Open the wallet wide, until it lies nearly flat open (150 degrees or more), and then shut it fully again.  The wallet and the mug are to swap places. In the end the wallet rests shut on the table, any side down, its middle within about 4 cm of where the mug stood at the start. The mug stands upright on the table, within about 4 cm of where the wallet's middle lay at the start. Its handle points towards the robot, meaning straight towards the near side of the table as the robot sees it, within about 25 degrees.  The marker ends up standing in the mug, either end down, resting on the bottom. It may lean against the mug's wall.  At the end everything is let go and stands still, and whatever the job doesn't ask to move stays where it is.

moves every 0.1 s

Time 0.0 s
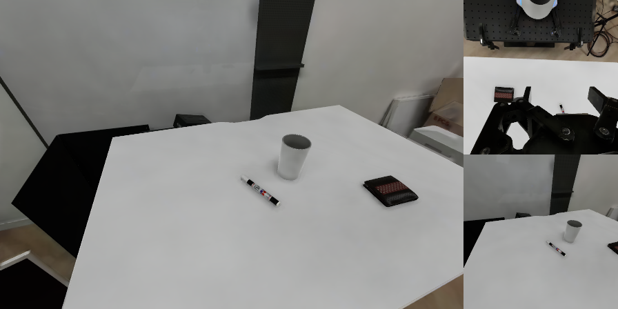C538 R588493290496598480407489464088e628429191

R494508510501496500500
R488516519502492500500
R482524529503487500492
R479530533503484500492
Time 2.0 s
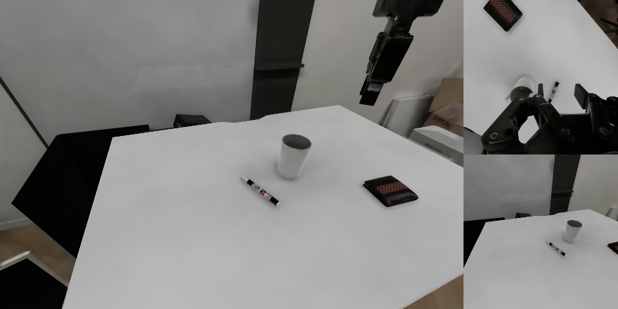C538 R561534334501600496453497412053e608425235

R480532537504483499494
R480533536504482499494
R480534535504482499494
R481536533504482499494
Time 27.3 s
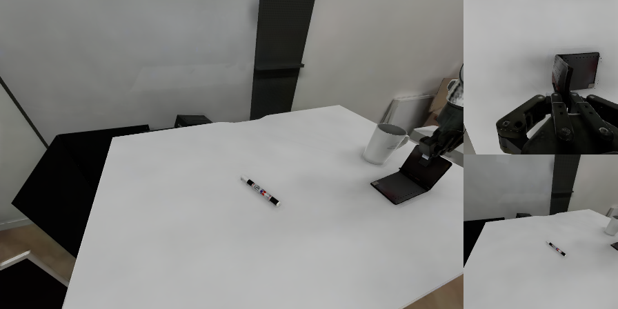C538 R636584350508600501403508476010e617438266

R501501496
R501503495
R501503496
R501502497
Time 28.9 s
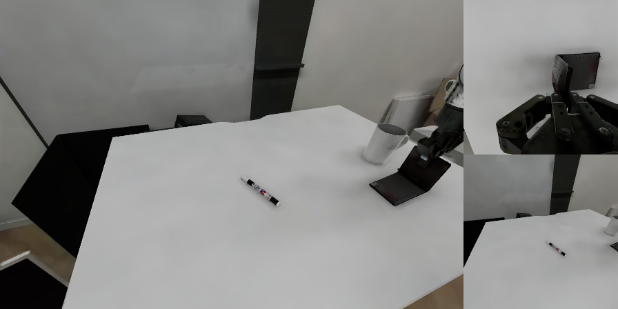C538 R633584349508600502404509475010e615438266

R452501515
R453501517
R455501519
R456502520
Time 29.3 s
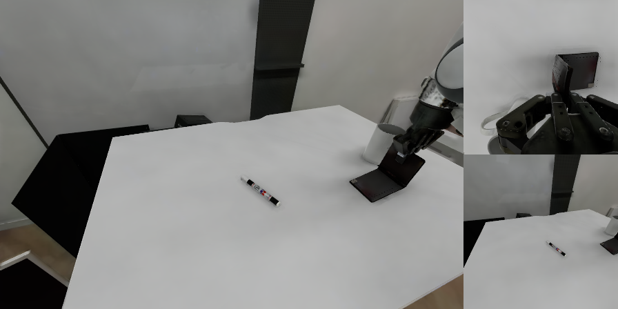C538 R620583352508600503404509474010e611438266

R460503519
R458506520
R457508521
R458511522
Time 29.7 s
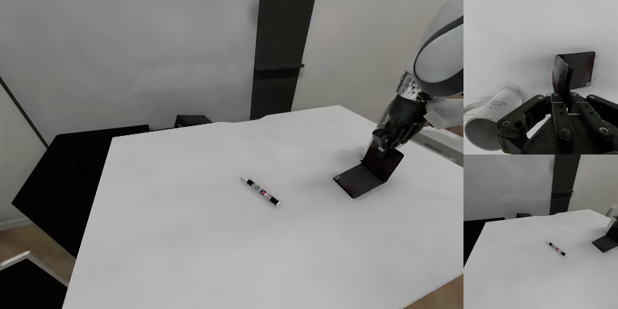C538 R606581355508600504404508474010e607438266

R456512523498502499490
R455513523498502499490
R457514522497502499490
R456514523497502499490
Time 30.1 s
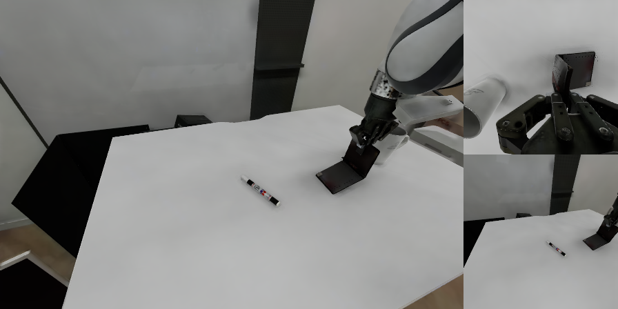C538 R595581358508600504404509474010e603440268

R455514524497502499490
R456514523498502500490
R455514523
R455515522497502499490
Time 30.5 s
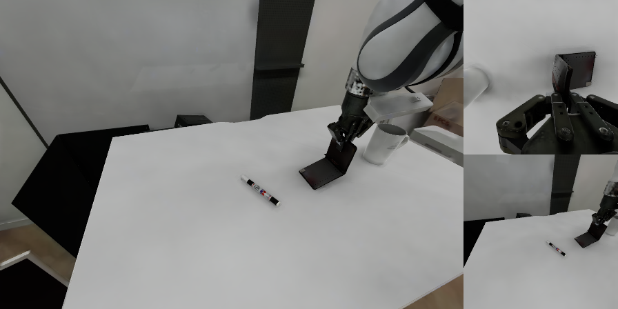C538 R580581363508600504404508474010e598444270

R457515521497502499490
R467515518497502499490
R472516517498502499490
R476516515497502499490
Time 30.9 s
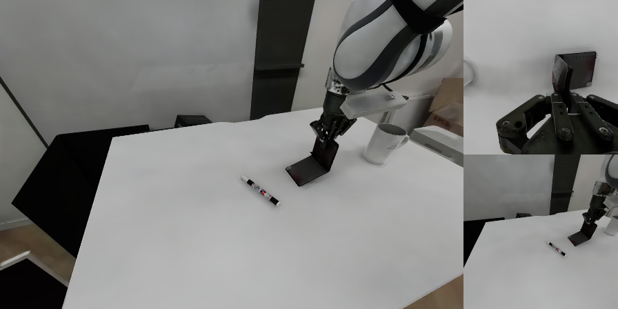C538 R571582366508600504404509474010e594447273

R478516514497502500490
R479515513497502500490
R481515512498502500490
R483515510498502500490
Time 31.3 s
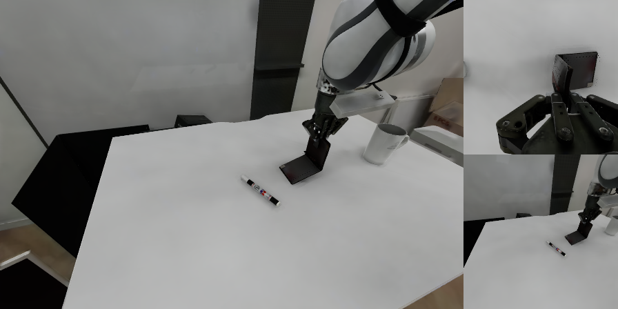C538 R567583368508600504404509474010e592449274

R483515509497502499490
R484514509497502499490
R484514509497502499490
R486514509498502500490
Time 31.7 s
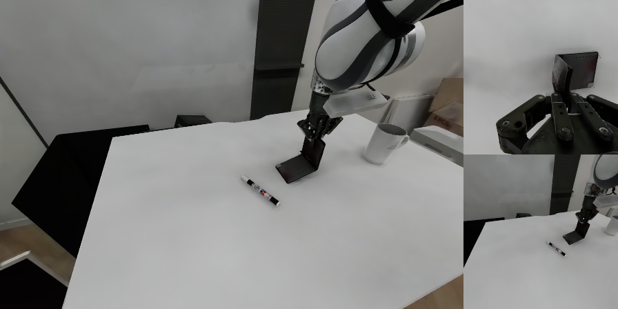C538 R564583369508600504404509474010e591450275

R489514508498502500490
R492514506497502500490
R493514506497502500490
R493513505497502500490
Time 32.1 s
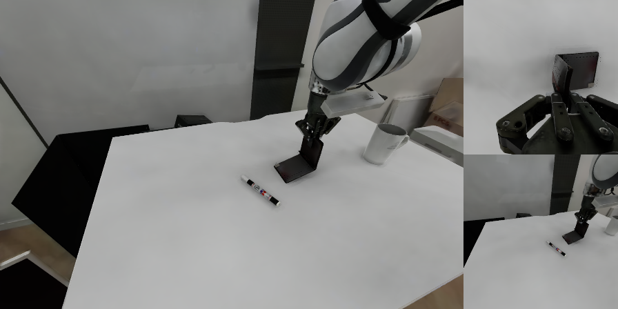C538 R563583369508600504404509474010e590451275

R493513505497502500490
R493512506
R495508507
R497504506
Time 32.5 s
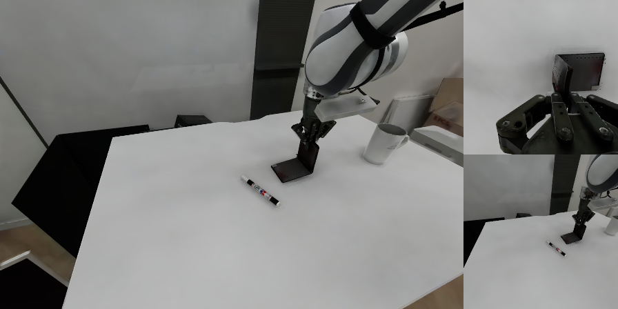C538 R561587370509600502404509475010e589454278

R499499504
R501496501
R501495499
R500496497
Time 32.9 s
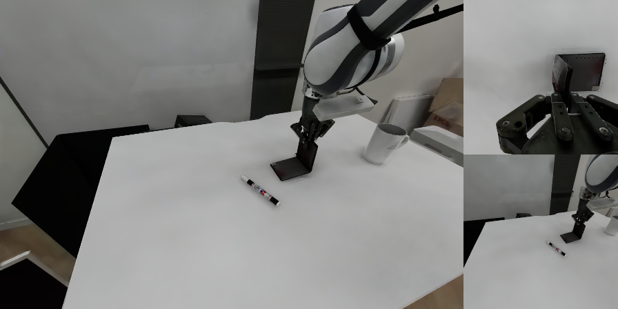C538 R561587372508600502403509475010e589455279

R500497496
R500497496
R500497496
R500497496
R500497496
R500498496
R501498496
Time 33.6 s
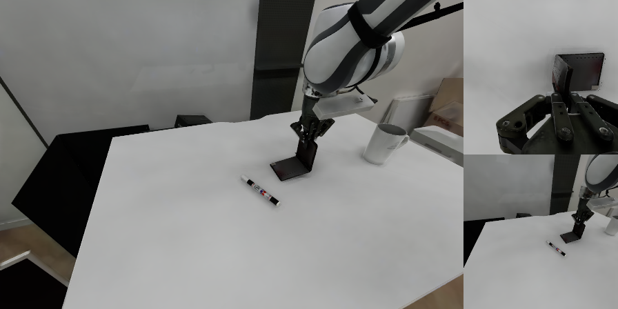C538 R561587372508600502403508475010e590455279

R501500496
R501500496
R501501497
hold
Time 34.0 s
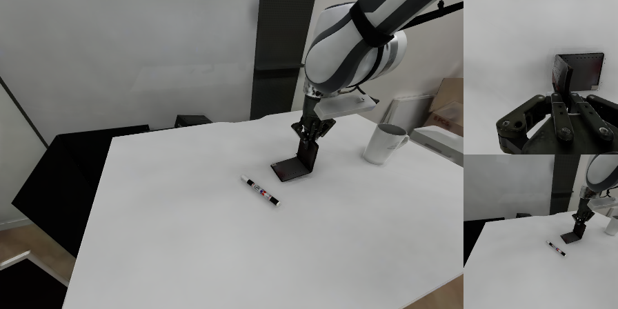C538 R561587371508600501403508476010e590454278

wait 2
R499500502
R499500502
R499500502
R499500502
R499500502
hold
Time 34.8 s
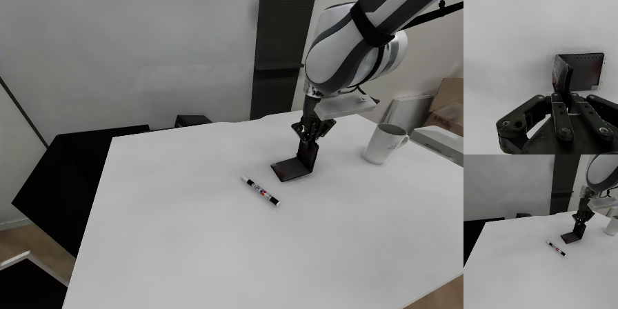C538 R561586370508600501403508476010e590454278

R499500501501500500520
R499500501501500500520
R502505501499500507533
R505510501496500514522
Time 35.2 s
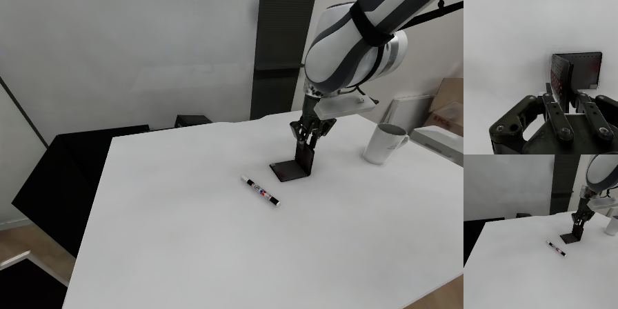C538 R560586371506600502403507476031e590454278

R513513502495500520516
R520513504494500523505
R523513507494500524507
R522513508494501524500
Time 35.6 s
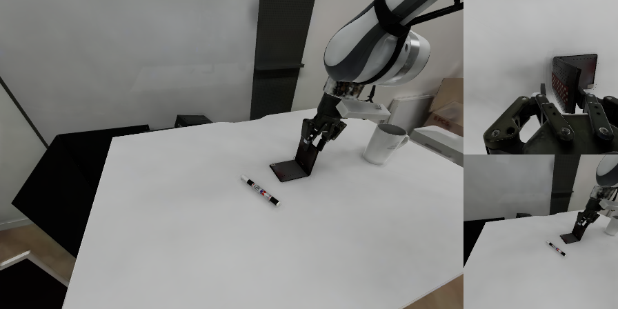C538 R566589371482598496405481475048e601454282

R520519509494501523500
R518524508494500521500
R510522507495500515500
R505522510496500512500
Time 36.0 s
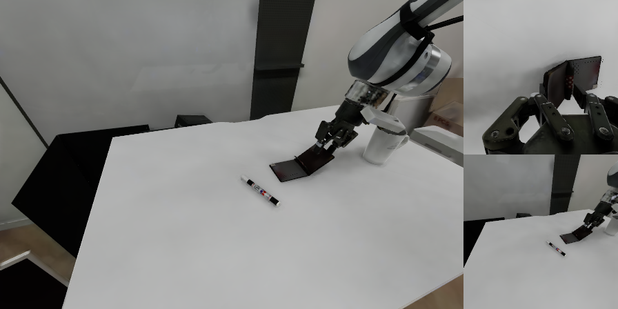C538 R574593371465593492410464477050e613458286

R501520512496500510500
R499519512497500510500
R498515512497500508500
R499514511497500508500
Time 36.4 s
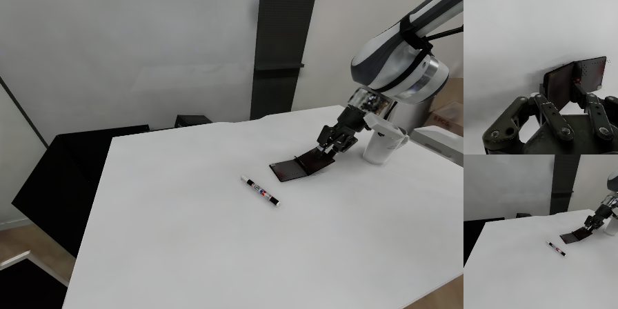C538 R575598372460591490412459477050e616462289

R499513511497500507500
R499512511498500507500
R499513510498501507500
R499513510498501507500
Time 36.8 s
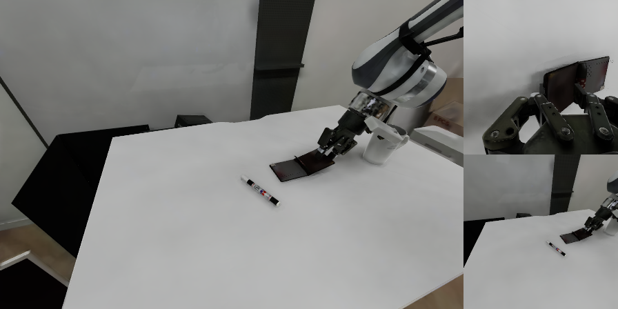C538 R576600372458590489413456477050e618464290

R500513510498501506500
R499511510498500506500
R498508509498500505500
R497505509498500505500
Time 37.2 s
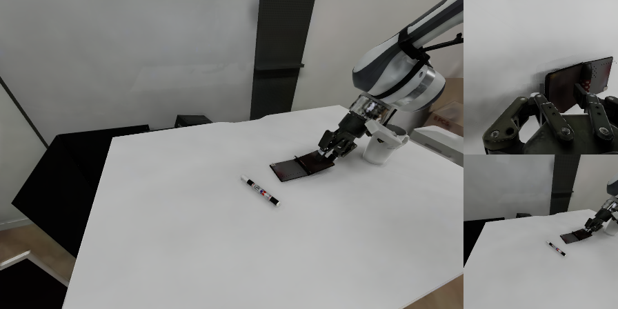C538 R577602372456589489414455477050e619466291

R496504509498501504500
R496503508498501504500
R497504508498501504500
R498504508499501504500
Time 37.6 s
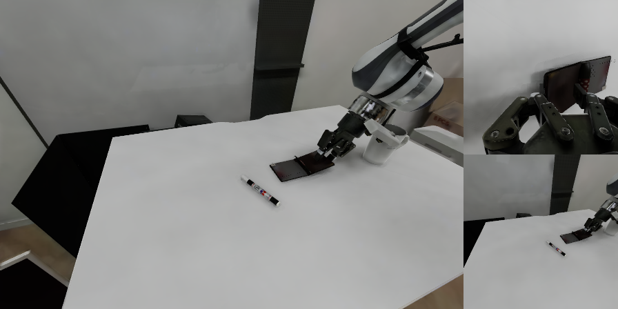C538 R576602373454588488415453478050e620467292

R499504507
R500502505
R499500502
hold
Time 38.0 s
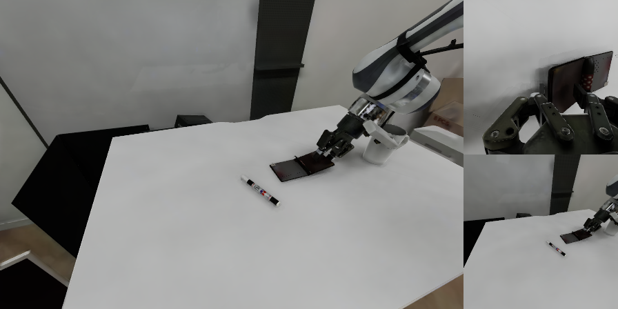C538 R576604375452587488416450479050e621470293

R499498499
R500498498
R501499498
R502499498
R502499498
R502499498
R502499498
R502499498
R499498497
R496498496
R494494496
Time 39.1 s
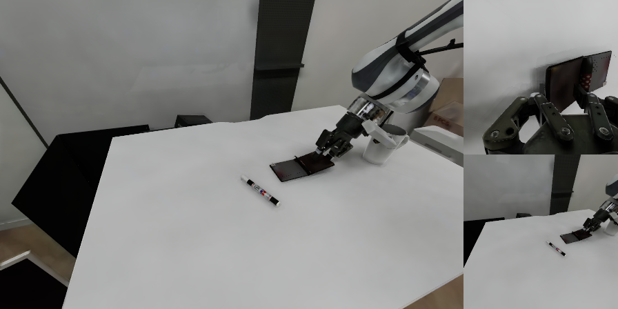C538 R575603375452587488416450479050e621470293

R493490496500500497500
R492484495500500496500
R492479494500501495500
R491475492500502493500
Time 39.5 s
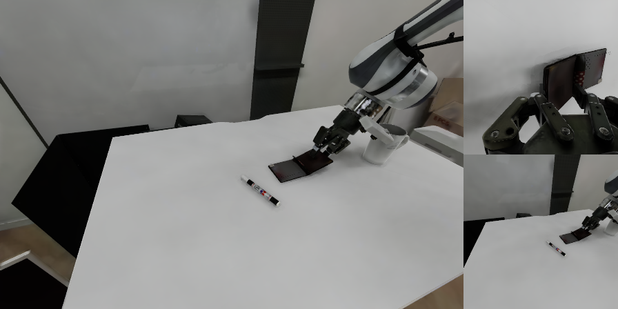C538 R572600376453587489416451476050e619468292

R491473490500502491500
R488473488501502487500
R486474487502502484500
R482478487504502480500
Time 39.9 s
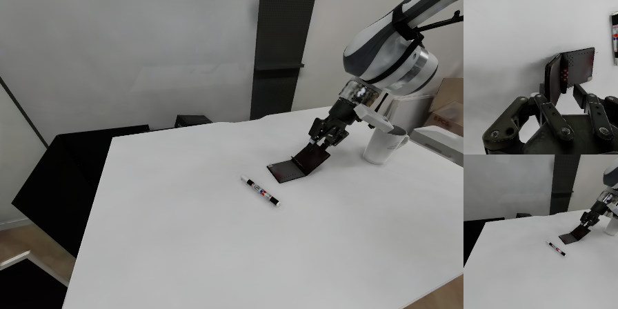C538 R568593375459590489413457476050e614462289

R479481487505502477500
R480487487506502475500
R482490489507502474500
R487495491508502474492
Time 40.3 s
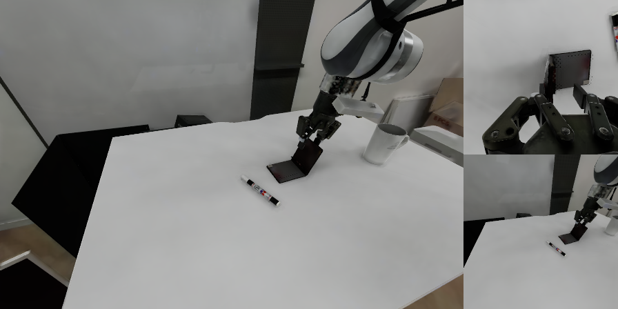C538 R560588371483598494405482474050e600456283

R492498494508502474492
R491502495508502474491
R489503495508502474500
R483506494508502474500
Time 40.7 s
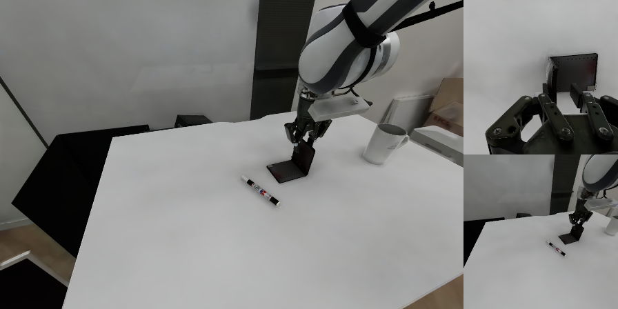C538 R556587368509600501404509474041e587455278

R477509496508502474500
R474515500508501476506
R473521504508501477506
R477528508507501480509
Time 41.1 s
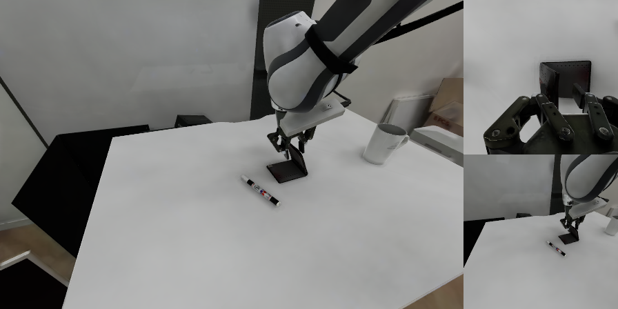C538 R548589363531595505408531475046e575459273

R479532510507501483500
R479531511506501488500
R478527510505501492500
R476517509505500495500
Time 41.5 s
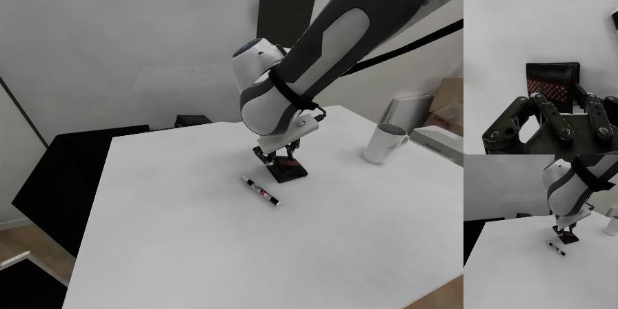C538 R541597362540592507412540476050e567468274

R475508507504500496500
R479502506504501497500
R482488505502501503500
R485476504500501509500
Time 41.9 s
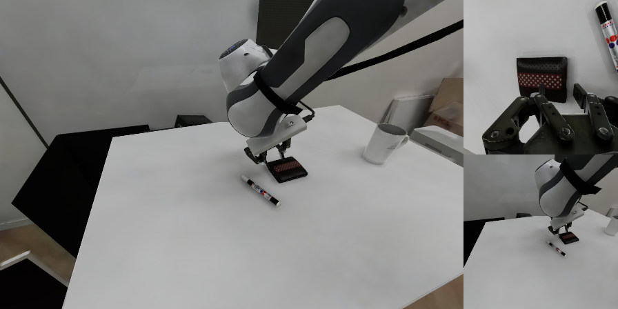C538 R535596363540591509412541476050e565470273

R491479503500502509500
R494484501499501508500
R498493497499500505500
R498502493499500503500
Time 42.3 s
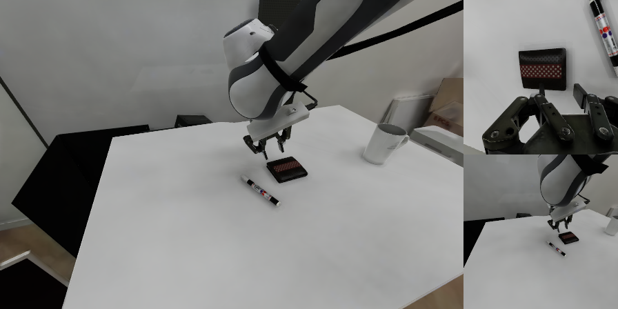C538 R533590366535593509410536477050e567467274

R498505492
R497506493
R498503495
R500501498
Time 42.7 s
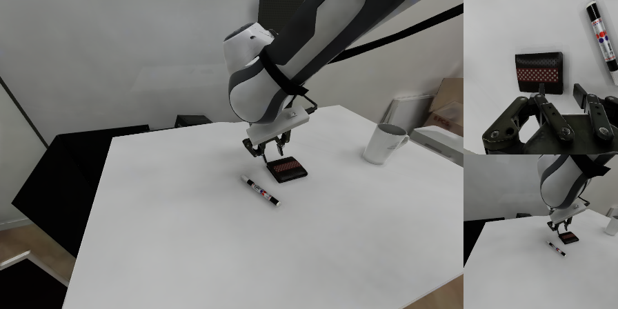C538 R533592364534594508409535476050e567467273

hold
R501498500
hold
hold
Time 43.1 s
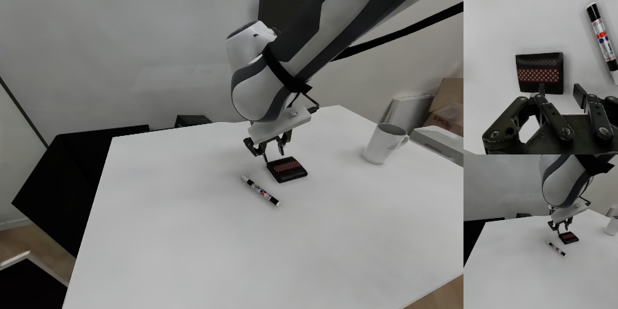C538 R533591364533594508409534477050e568466273

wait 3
R501487501500499501500
R502473502499498502500
R513456503498496503500
R524443503497494504500
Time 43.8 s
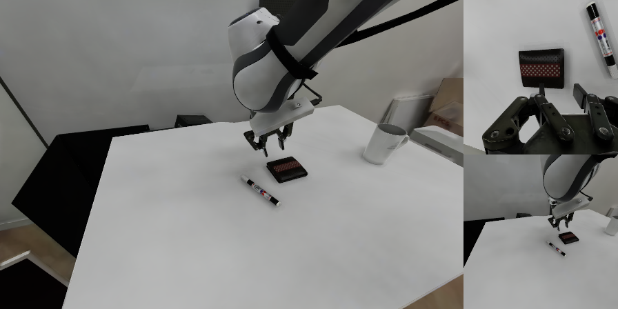C538 R534584365531595509409532476050e571462272

R537448502496494504500
R544457500496495504500
R546469499496495503500
R546482499497494503500
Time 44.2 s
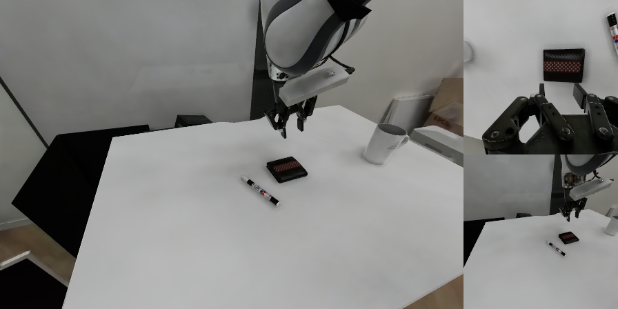C538 R546571368527596508408528471050e579452270

R545490502497494504500
R545494503497494504500
R546495505498494504495
R546493506498494504495
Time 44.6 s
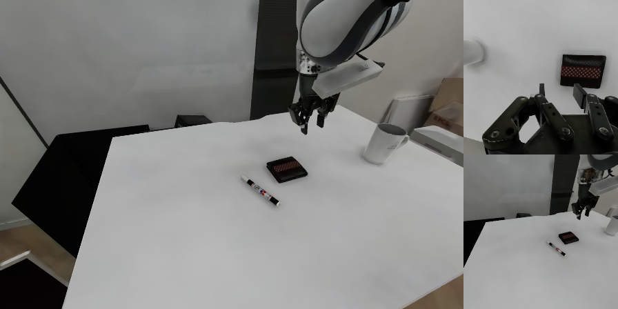C538 R561569369523597507409524467047e587447269

R546492506498494504500
R545491506498494504500
R545491507498494504500
R544491507498494504500
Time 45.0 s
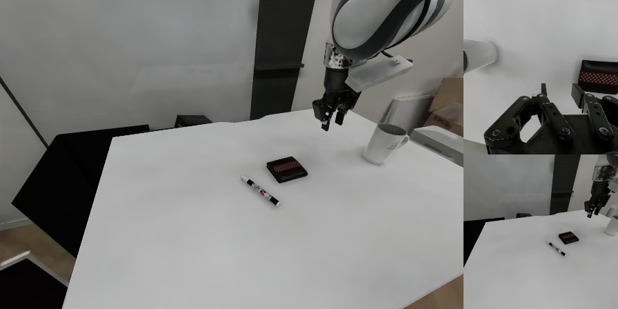C538 R575567371519598506409520463045e593444269

R545492508499494504500
R544492508499494504500
R544493508499494504500
R544493508498493504500
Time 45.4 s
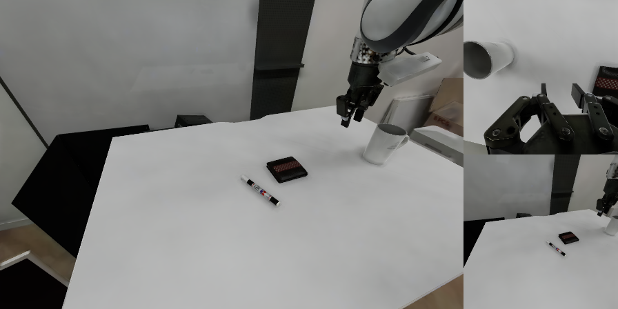C538 R590566374515599506410516459045e599442269

R544494509498493504500
R544494510499494504500
R545496510499494504500
R544497510499494504500
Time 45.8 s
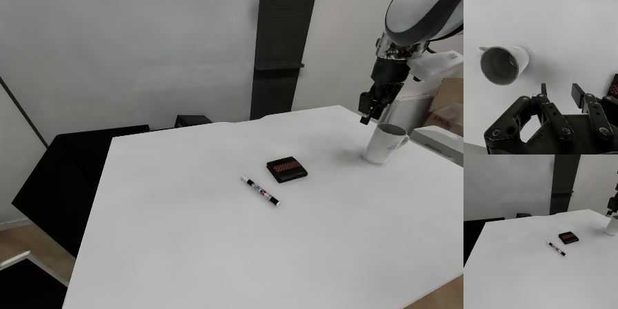C538 R605565376511599505412512455045e605441270

R541498510499494504500
R529498509499495503500
R523500510499495502495
R518501511499496502495
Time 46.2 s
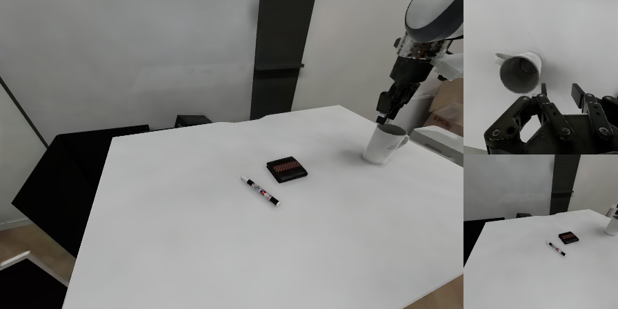C538 R616565376508600504413509452042e609441270

R516503512499496502495
R516503513500496502500
R515504513500496501500
R513505514500497501500
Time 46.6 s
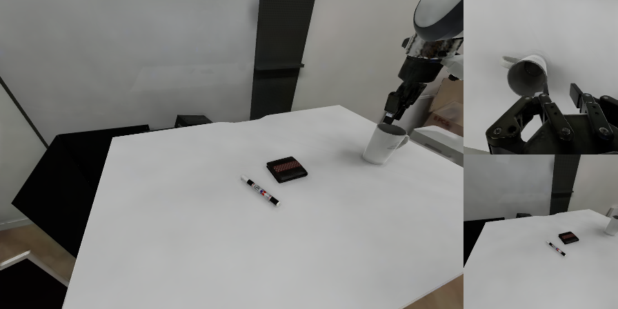C538 R620565376507600504414508450040e611441271

R510505514500497501500
R509506515499497501500
R509507515499497501500
R510507516499497501500
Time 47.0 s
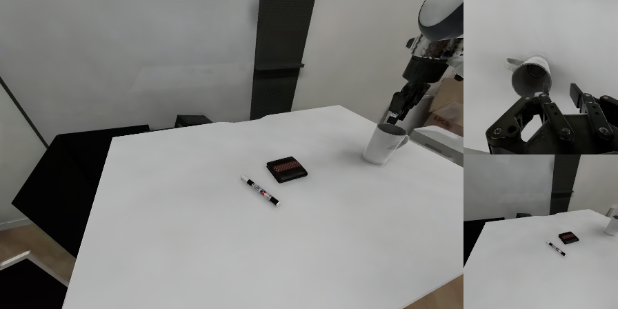C538 R623565376506600503414507450040e612441271

R507507516
R505506516
R502505515
R501505515
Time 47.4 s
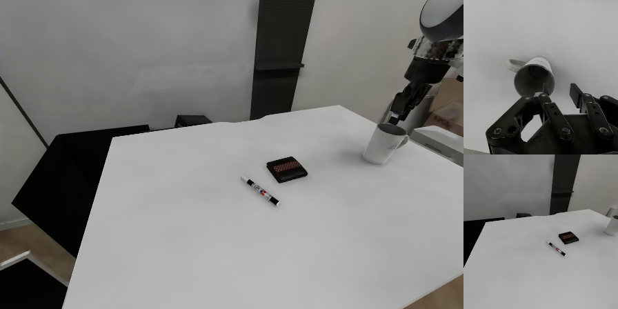C538 R624566377505600503414506449040e613442272

R501505515
R502504514
R502501512
R501498509
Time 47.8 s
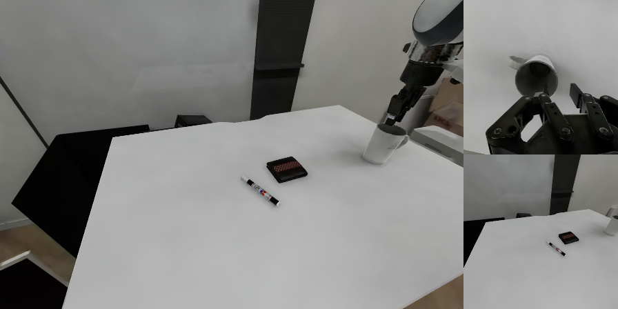C538 R625568379505600503415506448040e613444274

R500495505
R499495501
R499496498
R499498497
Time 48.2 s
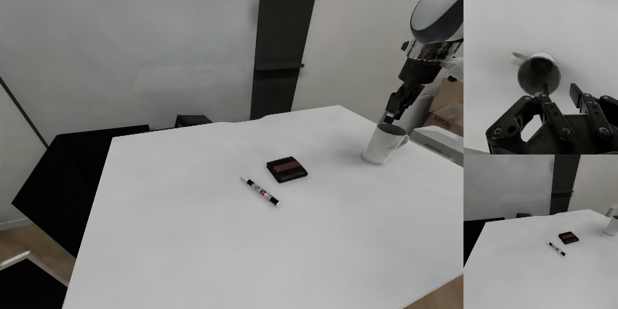C538 R625567381505600503415506447040e613445275

R500498496
R500498496
R500498496
R500498496
R500498496
R500498496
R500498496
R500498496
R500499496
R500499497
hold
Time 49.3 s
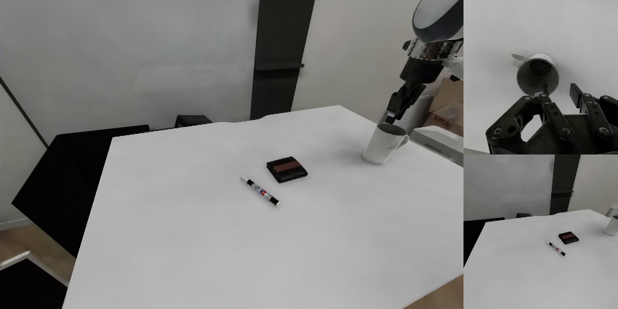C538 R625567380505600503415506448040e613444274

R500514500
R500528501
R500539503
R500548506
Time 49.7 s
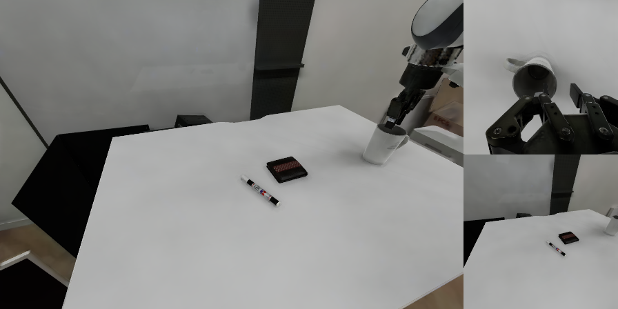C538 R625570378505600502415505448040e613445275

R500547509
R500542511
R500531512
R500521512
